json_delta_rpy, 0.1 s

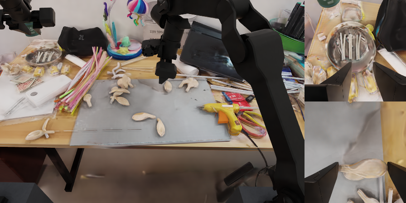R 431 -65 56, 3 17 -99, 100 -6 2, 68. L 544 395 145, 49 9 -87, 19 -98 0, 28. Camera -122 -27 456, 72 -1 -69, 1 -100 2

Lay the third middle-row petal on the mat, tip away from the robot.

{"right": {"position": {"x": -10.9, "y": 3.4, "z": -1.7}, "rotation": {"roll": -0.1, "pitch": 0.1, "yaw": 1.0}, "grip": 0.77}}
